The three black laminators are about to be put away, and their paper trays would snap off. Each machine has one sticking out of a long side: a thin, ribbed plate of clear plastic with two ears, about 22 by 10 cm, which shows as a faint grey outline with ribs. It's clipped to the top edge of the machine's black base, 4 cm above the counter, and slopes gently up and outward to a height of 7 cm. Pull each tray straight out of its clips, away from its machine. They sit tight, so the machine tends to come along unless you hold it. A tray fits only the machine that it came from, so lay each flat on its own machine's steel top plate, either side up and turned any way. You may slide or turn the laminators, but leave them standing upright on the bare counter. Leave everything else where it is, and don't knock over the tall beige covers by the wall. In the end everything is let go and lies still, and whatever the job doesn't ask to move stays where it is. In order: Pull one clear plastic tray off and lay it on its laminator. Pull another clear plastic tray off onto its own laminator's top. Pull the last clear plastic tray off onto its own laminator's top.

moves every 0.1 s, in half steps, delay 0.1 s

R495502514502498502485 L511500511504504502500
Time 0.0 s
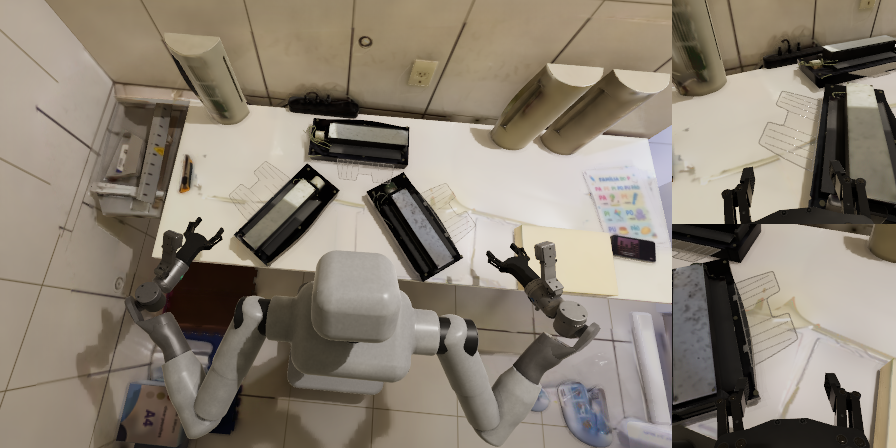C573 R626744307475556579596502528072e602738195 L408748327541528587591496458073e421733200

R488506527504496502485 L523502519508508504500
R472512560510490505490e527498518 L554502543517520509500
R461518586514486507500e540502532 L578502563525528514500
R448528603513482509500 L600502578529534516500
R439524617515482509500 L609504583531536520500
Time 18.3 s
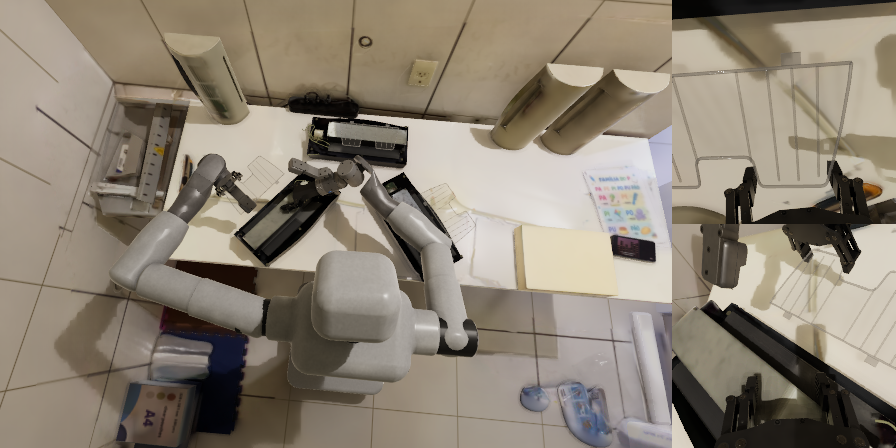C573 R458768354415550486498523597055e573737308 L411776370489596524430509429068e388696280

R514534505498504492500
R508518504498502494500
R502502506498502496500
R504478506500500498500 L498486502
R504452506500500502500 L498470502
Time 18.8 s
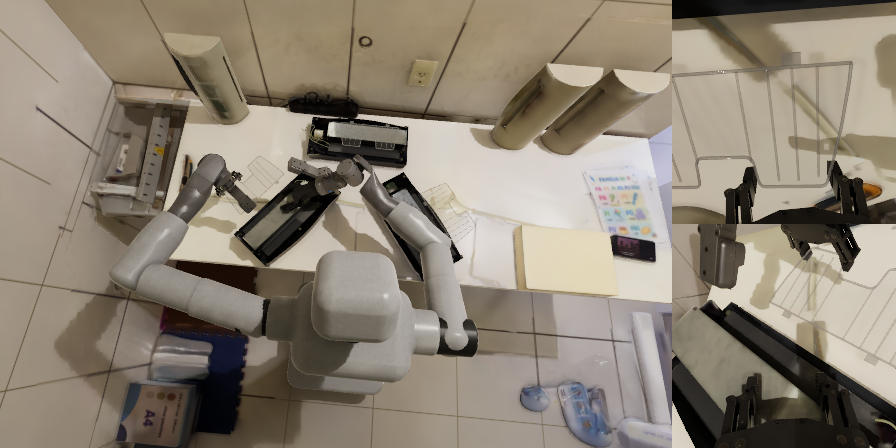C573 R458768354415551486499524597054e574736308 L411776370489596524430509429068e388696280

R532432506506498500518 L508444496494518496490
R562432508512496495518 L517426489490532491490
R601450514527494484512 L533436486490536491490
R625464515537492476500 L549460477488536491490
R641482514538492474500 L584488461487544491490
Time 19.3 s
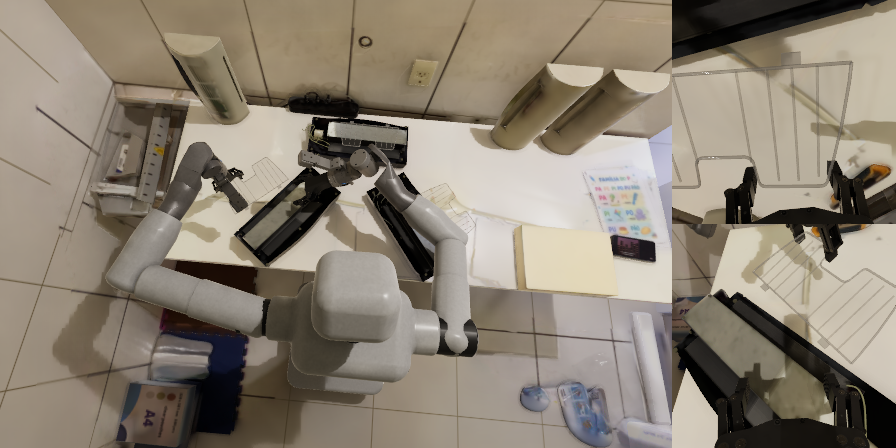C573 R473755356420559490496512599071e585729309 L416764366499599517417509445068e388694280

R646490513534492474500 L609502452485550491490
R648500511530492472500 L609512448484548493490
R648502511528494472500 L597516452486542493490
R636504506524496475500 L566528464490526495490
R626504503519496477500 L535538476494512500490e509484513
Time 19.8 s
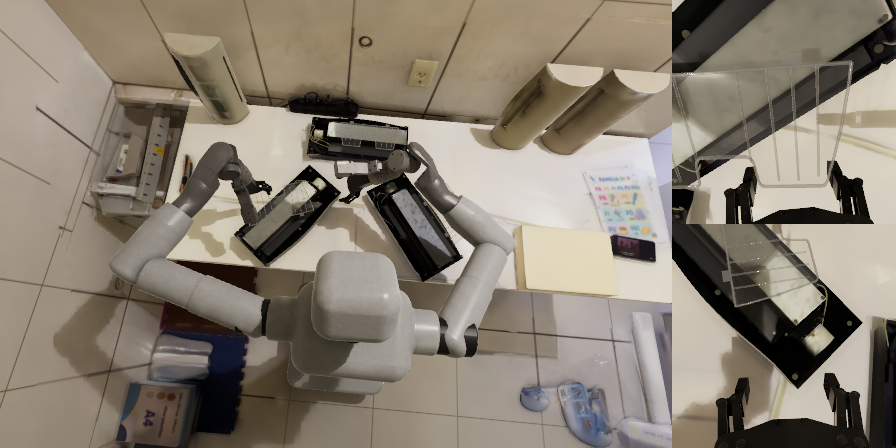C573 R510754359436577504489486598071e609717303 L440764355511599504403511478068e390692284

R588504501513496483500 L513538487e506484506
R556500503509498490500 L502526494
R524500499 L500514498
R510500501e506486496 L500508496
Re502488500 L500506496
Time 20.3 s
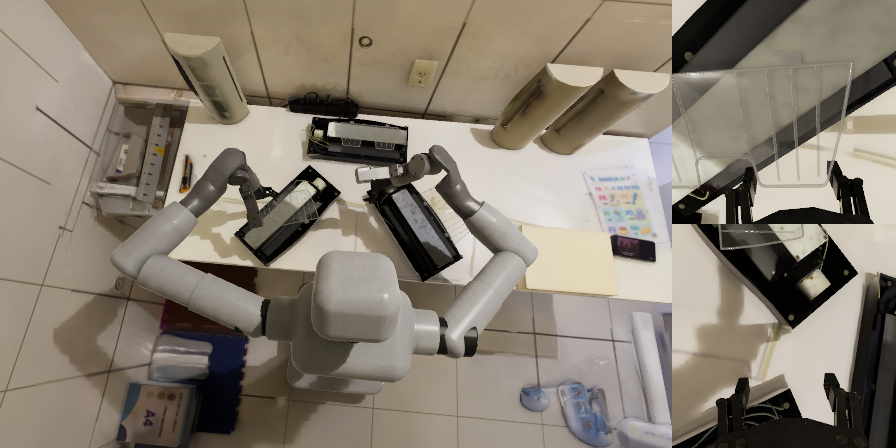C573 R526755359444583510485479597071e618712296 L443770353511599502402511481068e391690286

L500506496
L500506498
L500506498
hold
hold
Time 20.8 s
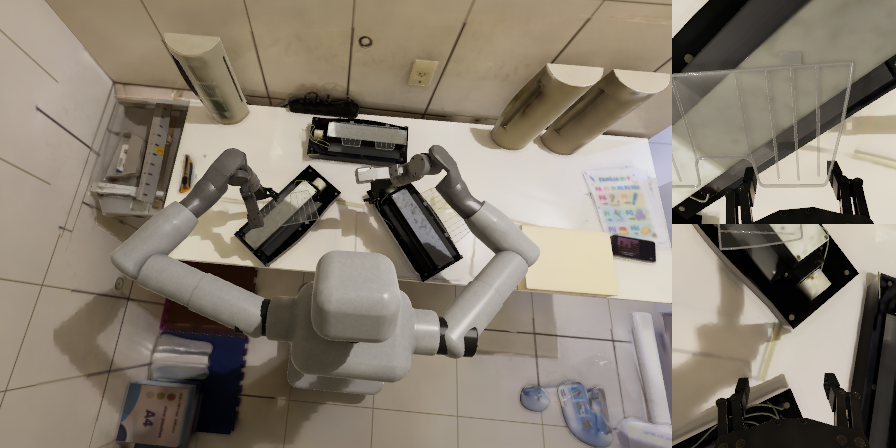C573 R526755359445583510485478596071e618710296 L444770353511599501402511481068e391690286

hold
hold
L498500500500500500514
L498500500500500500505
hold
hold
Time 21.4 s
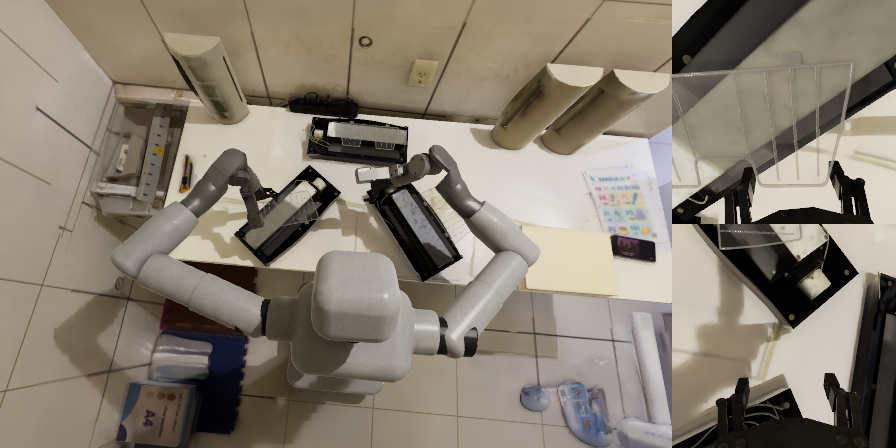C573 R526755359445583510485478596071e619710296 L443771353510599501402511481071e391690286

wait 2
R512502503504500496500 L498484504
R524504505506500494500 L496472508
R555504515515502491500 L499448514
R581506521523502485500 L501430514502498498500
R609504523523500479500e543470452 L529438520503494488500
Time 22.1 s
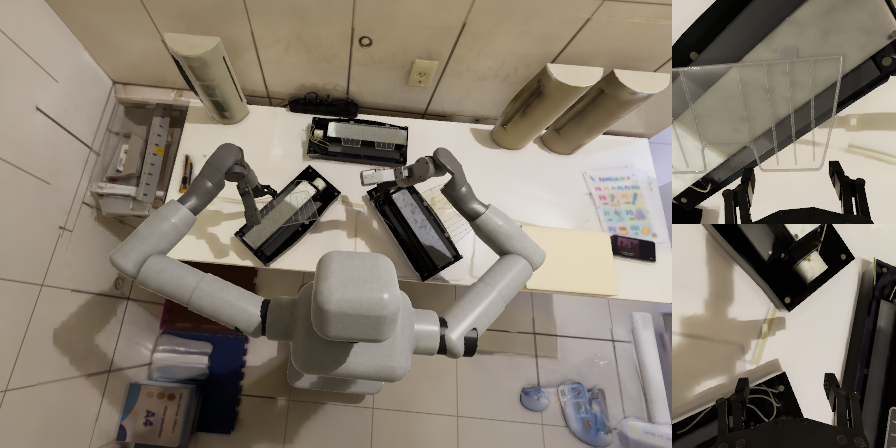C573 R534756361449584517484472595071e622709293 L443764353511599500403511480072e392688287

R621504521522498475500e541468450 L555456523501488480500e517462515
R631502522518496471500 L595474522496482474482e526462532
R628504510510494469500 L617482519492478471482
R628508504506494466500 L636492510488478469488
R628514498502494466500 L640496504486478471500
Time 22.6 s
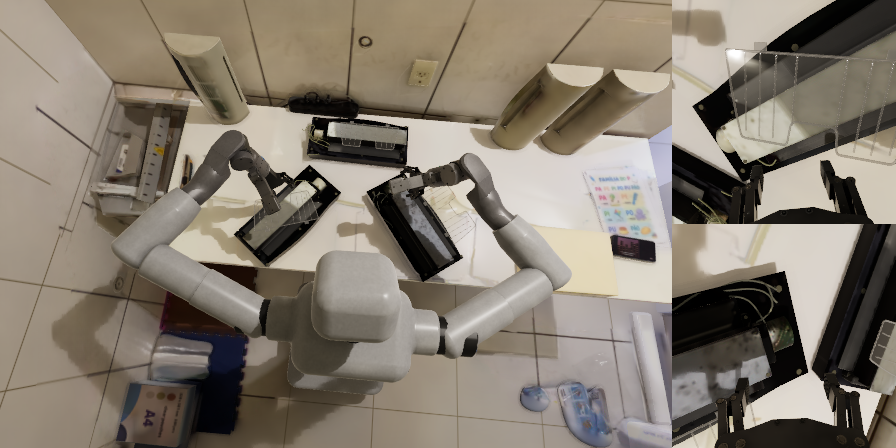C573 R564757365470591528471463588071e631703282 L464756358533594500412531465056e397682292

R627520488498494468500 L642498496482476473500
R623524479496492470500 L643500490479476475500
R620524465496492472500 L641502484477478479500e543518557
R619522455496494474500 L641502480475480480500e547530559
R613518445495496476500 L644502476471478482500
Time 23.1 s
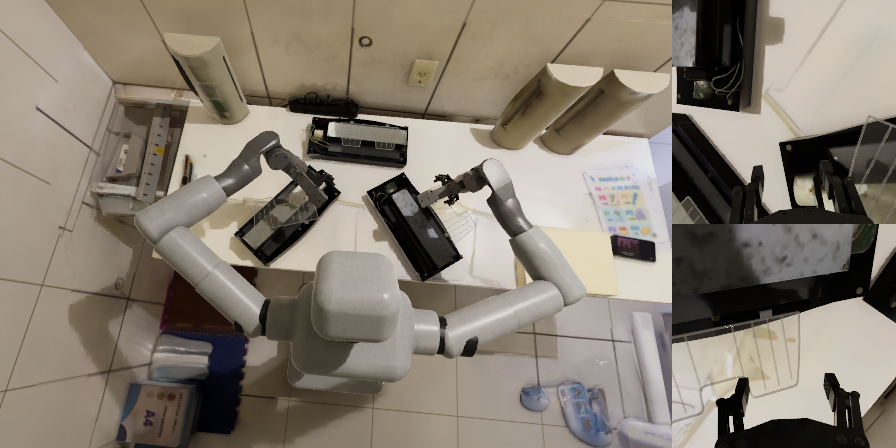C573 R596763360494597525455475586071e635700272 L500755357554584494431541440055e407682305

R610516436495496476500 L644504474469478484500
R594518437495496478500 L642504472467480486500
R580518441495496478500 L642506472465480488500e573552556
R551516457497498484500 L642506472463478490500e577564553
R530512470497498490500 L646506467459478488500
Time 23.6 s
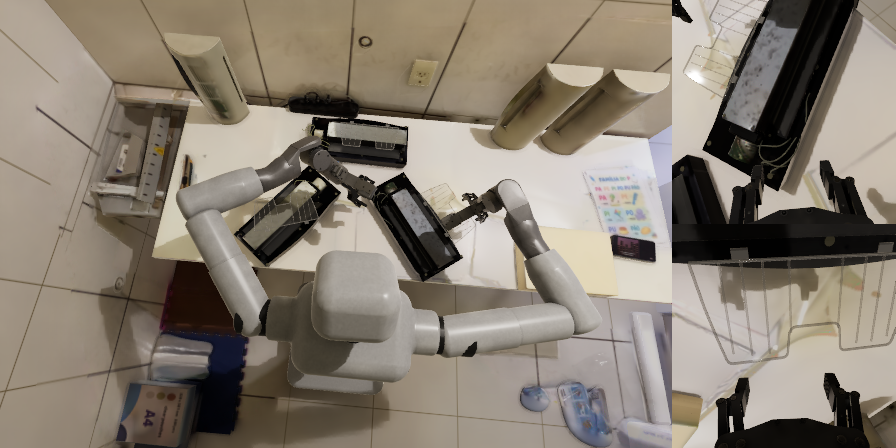C573 R620767345513597522448488584071e639700258 L536756351567572484451527417055e424690319

R513506487 L644510467457478489500
R506504494 L642514468454476491500
L628524472452478495500e597580520
L614532475450478497500e594586510
L581528481460484498500
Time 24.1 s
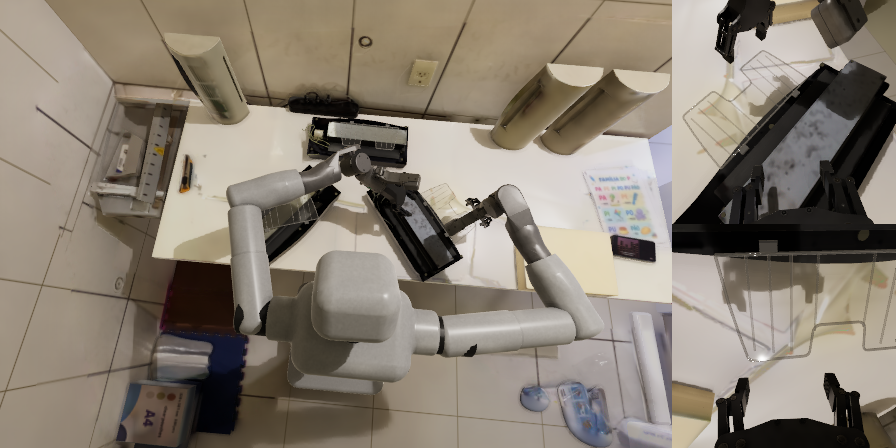C573 R622768343515597521447490584071e640699255 L572760343577557472474488404055e447706327

L551522487474490498500
Re500488502 L522508497488494499500
Re500488502 L508502496
R500494504 L504496498
L502498498
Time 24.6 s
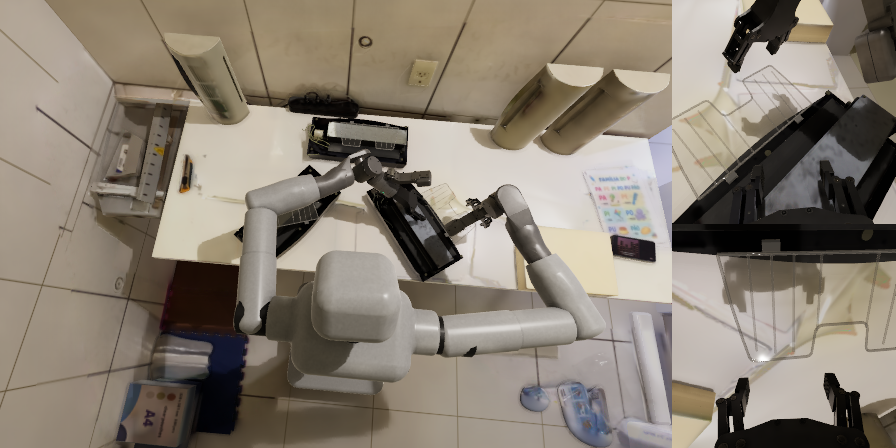C573 R622768343516597521447490584071e640698255 L578763342579553469479477405055e455713327

L502498498
L502498498
L502498498
hold
hold
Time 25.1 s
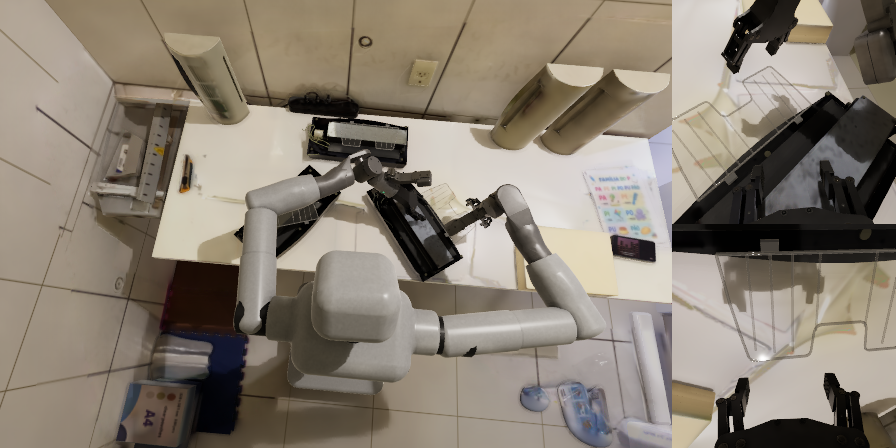C573 R622768343516597521447491584071e640698255 L579763342579553469478477405055e456713327

hold
R496512496500502500500 L504510496498502500500
R494524492 L508520492498506500500
R493536488500502500500 L504530494
R493538486 L496532500
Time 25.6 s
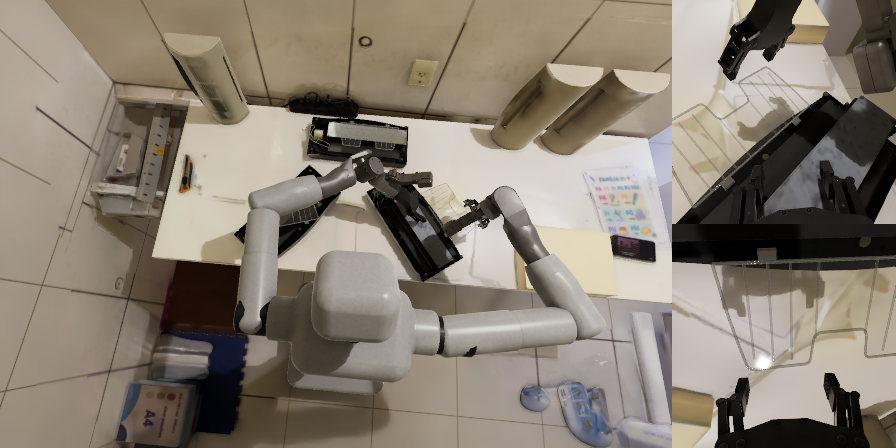C573 R621771342516596521448490585071e640698255 L580765341578553467476476406055e457714327

R491534485 L490530501
R489534485 L486526499
R489530485 L484522501
R489526483 L482526501
R489524483494498502460 L484526501
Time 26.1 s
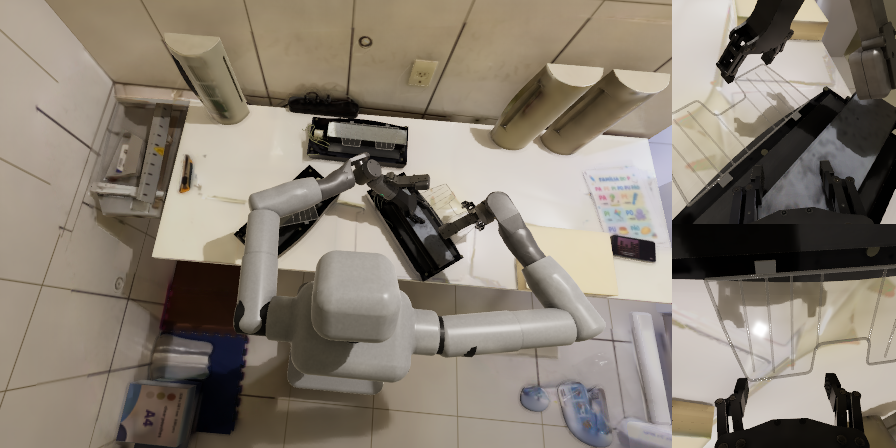C573 R621774342517596524449488585073e640699254 L579768341579551466475477406055e457716327

R489524483494498502460 L486526501500498506500
R487522483494498504460 L488526503500498506500
R485520485496498504460 L488526501502498506500
R485518481496498506467 L490524503502498506500
R493514484496498504483 L490522503502500506500
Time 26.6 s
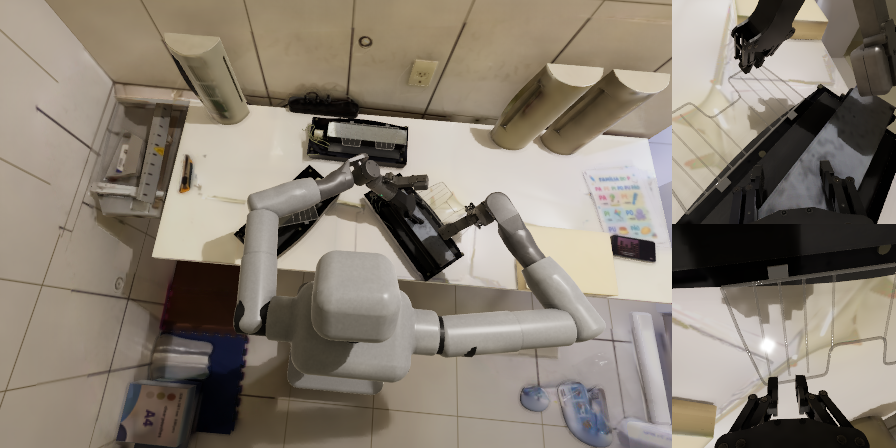C573 R620775341517596523449489585008e640699254 L578768340579551467475477406055e456716327

R500506492e500498508 L490522503500500506500
R502506494e499498510 L490522503502500506500
R502504494e499500510 L490522503502498506500
R506502496e500500502 L486522501502498506500
R510502499e500500502 L482522499
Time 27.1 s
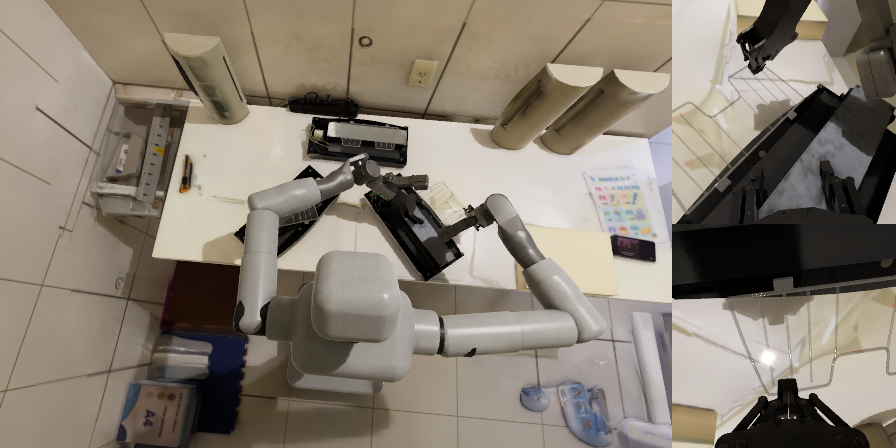C573 R619776340516596522448489585000e640698253 L578768340579551467475477406055e456716327

R516500503 L480522497
R520498505 L480524497
R522498507 L482524497e490514497
R525496510 L486524499
R525496510 L488524499
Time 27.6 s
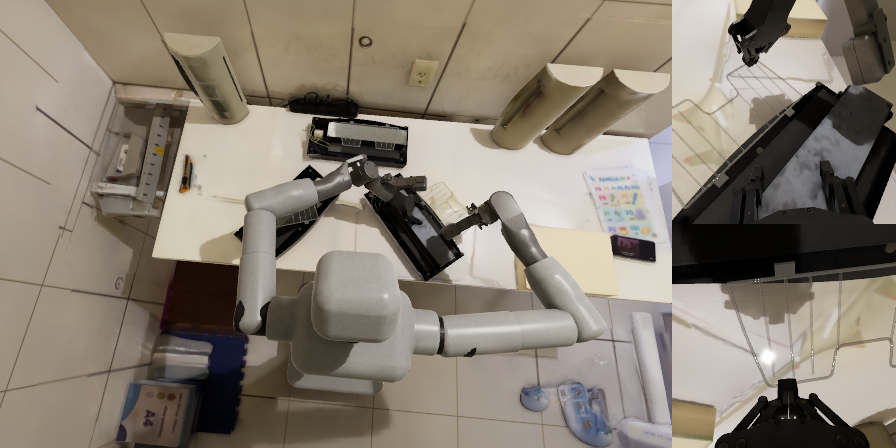C573 R622775341515596522448489585000e640698254 L577768340579551467476477406055e454716327

R524496507 L488524499
R518498507 L488524499
R516498505 L488524499
R508498502 L492522504
R506498502 L498520506
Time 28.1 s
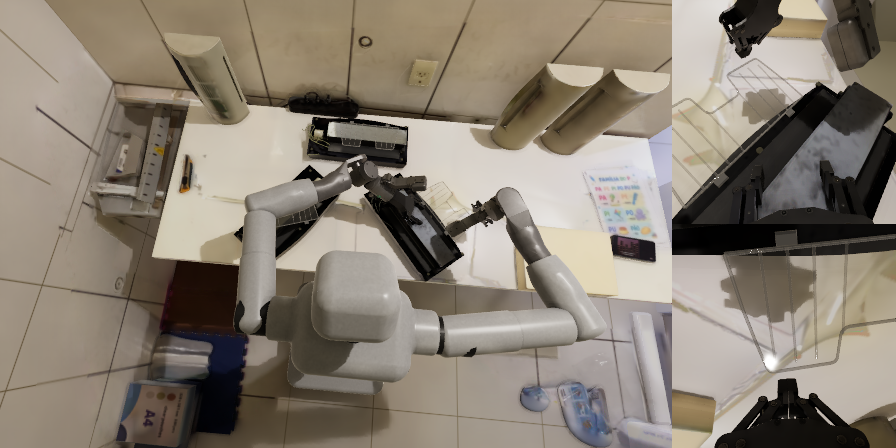C573 R626774343516596521448490585000e640698254 L577768340579551467476477406055e454717327

L498520506
L494520504
L492520504
L492520504
L492520504
L492520504
L492520504
L492520504
R498500502500500500540 L492520504502500506500
R498502504498498500540 L492520504502500508500
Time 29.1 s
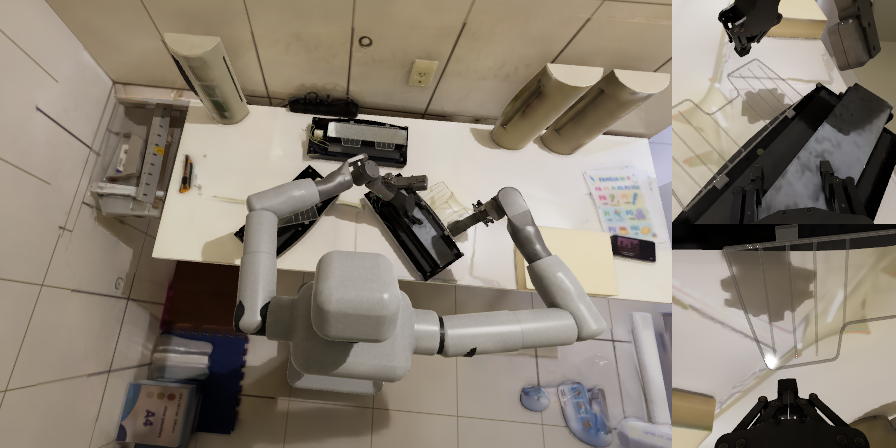C573 R627774343516596521448490585004e640698254 L578768340579551466475476406055e455717327

R496502506498498500540 L492520504503498510500
R496502504498498500540 L492520504503498510500
R494504506498496500531 L492520504503500510500
R494504508498496498518 L492522504505500510500
R494504508498496498505 L492522504505500510500
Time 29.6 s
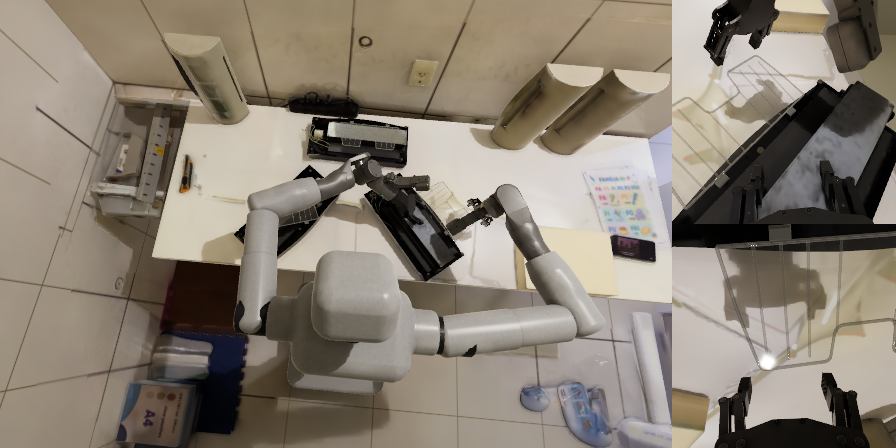C573 R626774345516596521446491584069e640698257 L578768340577555467476477406055e456716327

R496506504 L492522504503498510500
R498506502 L490522503502498508500
R498506502498498500500 L490522503502498506500
R498504500 L490522503
R498504498e500490504 L490522503
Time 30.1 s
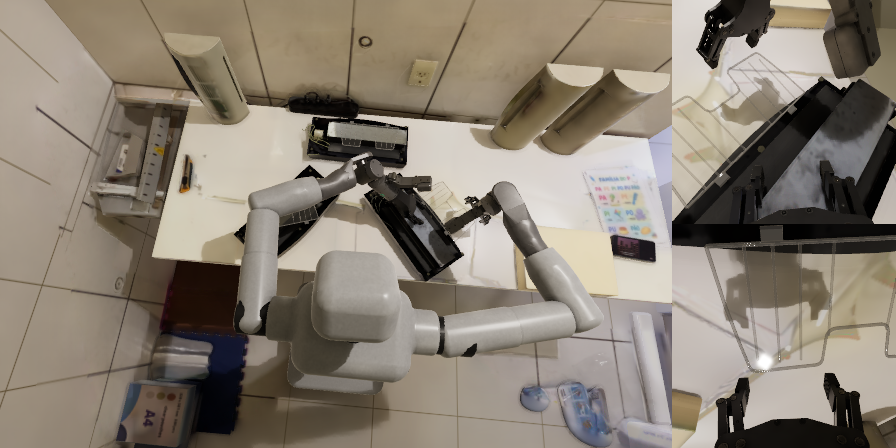C573 R625774347516597521444492582071e639698259 L578768340576557468477477405055e457714327

R500504498e500490502 L490522503
L490522503
L490522503
L490522503
L490522503
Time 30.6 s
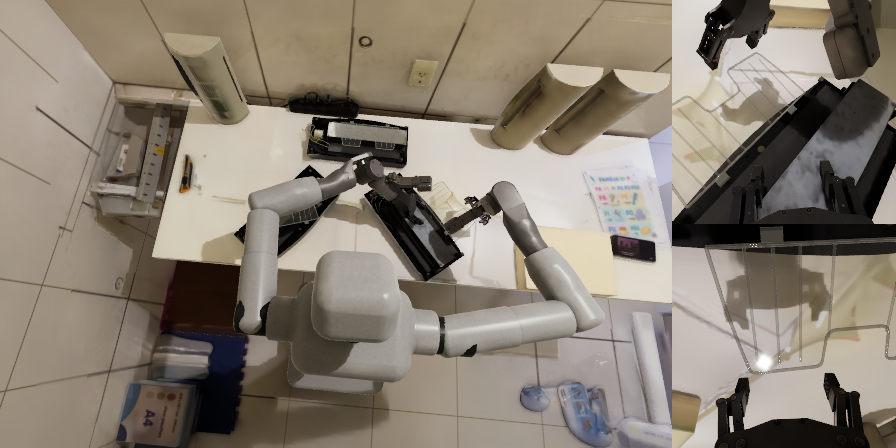C573 R624775347516597520444492582071e639697259 L578768340576557468477477405055e457714327

L490522503
L490522503
L490522503
R494502498 L490522503
R488504495 L488522501
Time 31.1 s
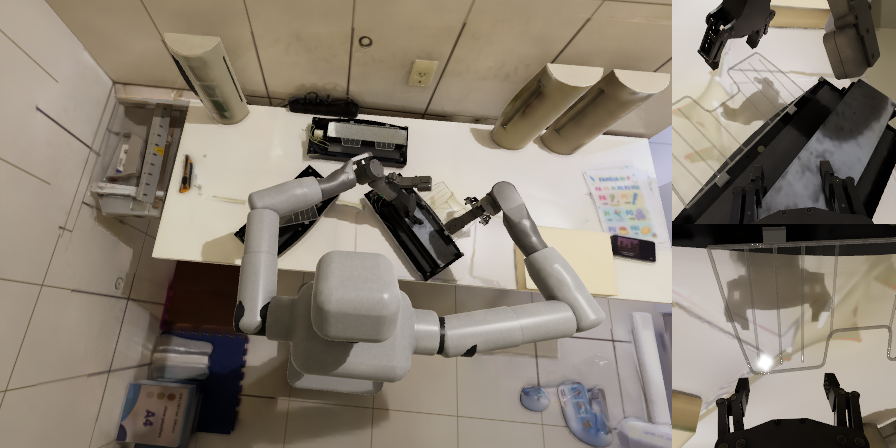C573 R625775347516597520444492582071e639697259 L578768340576557468477477405055e457714327

R483506491 L488522501
R481508487 L486522499
R481510485 L484522499
R481512483498498500500 L484522499
R483510485 L486522499
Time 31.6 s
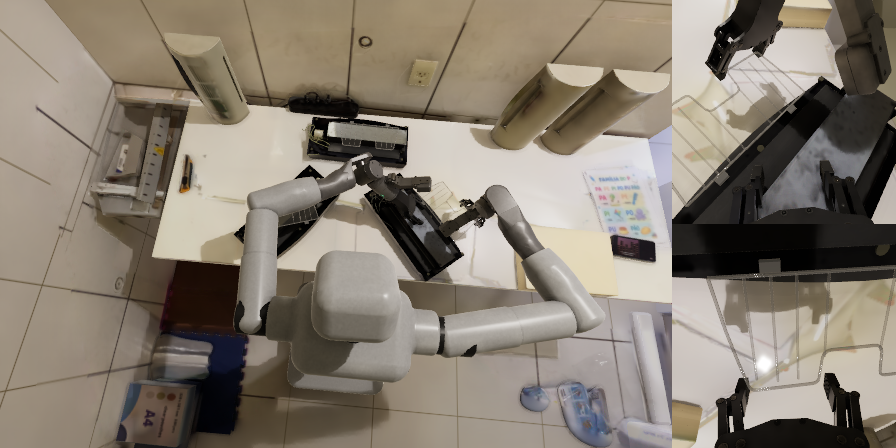C573 R620776345516597521444492582071e639697259 L577768340576557468477478405055e456714327

R487508487 L488522501
R492504494500498500460 L488522501
R496504496500498502460 L488522501
R496502498500498502460 L488522501
R496502498500500502460 L488522501
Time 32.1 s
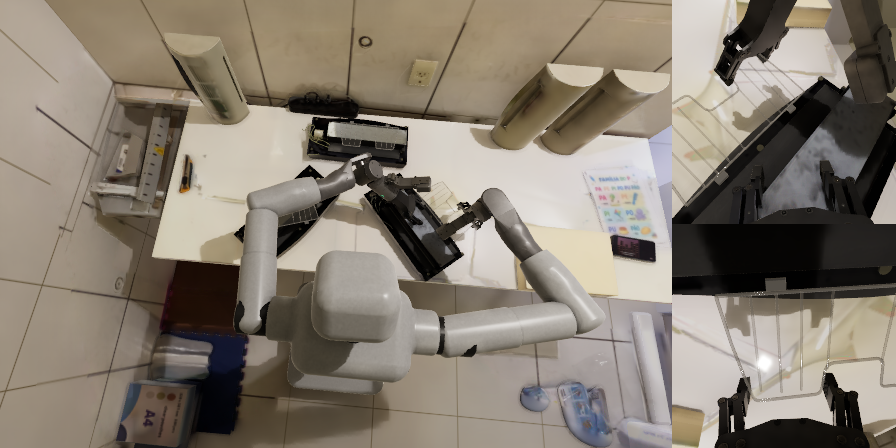C573 R618777343516597520443492582068e639697258 L577768340576557468477478405055e456714327

R496502498500500500460 L488522501
R496502498 L488522501
R496502498 L488522501
R496502498 L488522501
R496502498 L488522501
R496502498 L488522501
R496502498 L488522501
R496502498 L488522501
R496502498 L488522501
R496502498 L488522501
R496502498 L488522501
R500500500 L486524499
R504500502 L484524499
R510498505 L482526497
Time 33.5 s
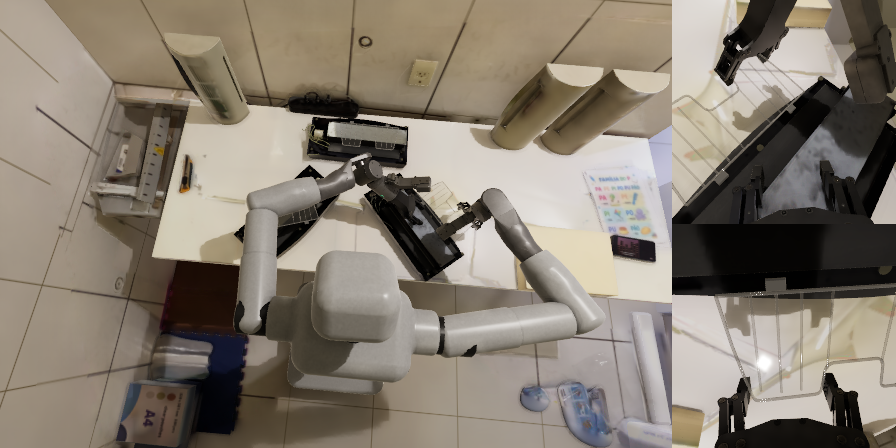C573 R618777343516597520443492582068e639697258 L577768340576557468477478405055e456714327

R516496507 L482528497
R521494511 L482528497
R525492514 L482528497500500506500
R529490516 L484528497500500506500
R535488516 L484528497500500506500
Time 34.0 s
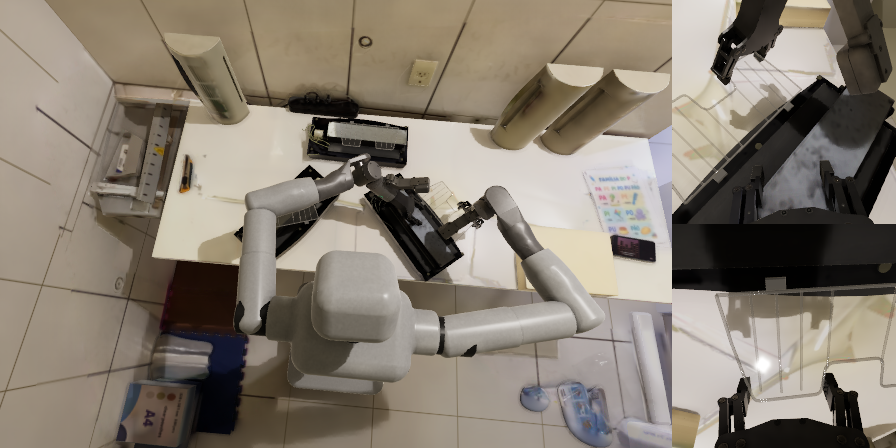C573 R619777344513597519442492581068e639697259 L577768339576557469477479405055e454715327

R535486516502504496490 L484528497500500508500
R535486514502504496490 L484530497500500508500
R521490509 L484530499500500508500
R510496507 L484528499500500508500
R506496504e500486502 L488526501500500508500
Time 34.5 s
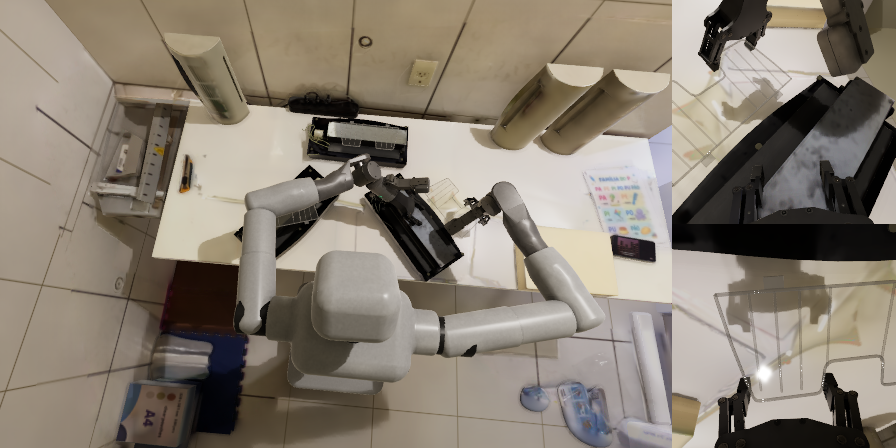C573 R624776346515597520443492582068e639697259 L577768339576556469477479405055e454715327

R502498502e500484502 L492524504500500508500
R504496502 L492524504500500508500
R502496502 L490522503500498506500
L490522503
L490522503
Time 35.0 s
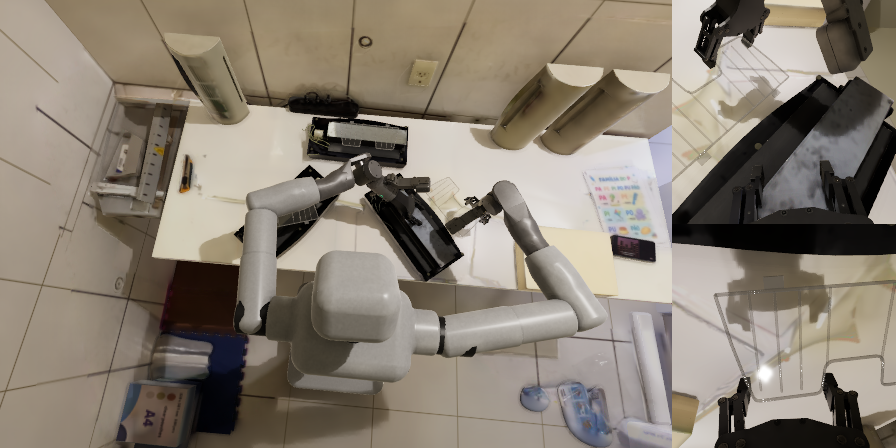C573 R625775347515597520443492582068e639695260 L577768339576557468477478405055e455714327

L490522503
L490522503
L490522503
L490522503
L494510504
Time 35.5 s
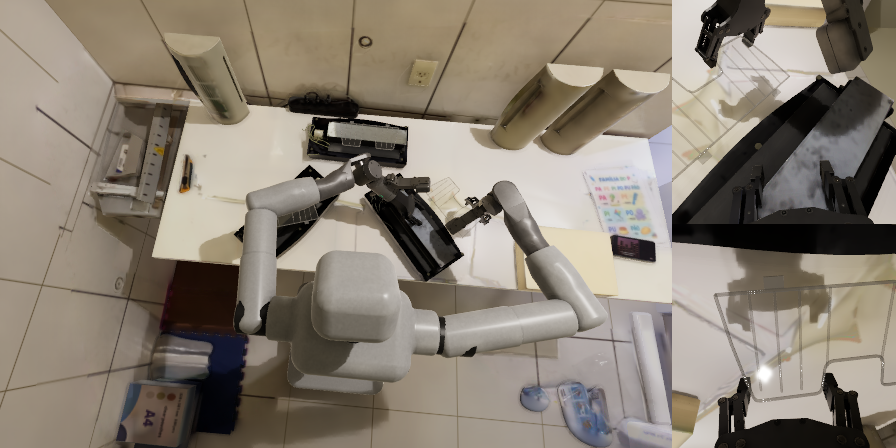C573 R625775347515597520443492582068e639695259 L577768339576557468477478405055e455714327

L500496504
R500486500 L500474506
R500472502 L498452508504500500500
R490446497496486506490 L471438512508500494500
R483430491491474510490 L443436519510500493500
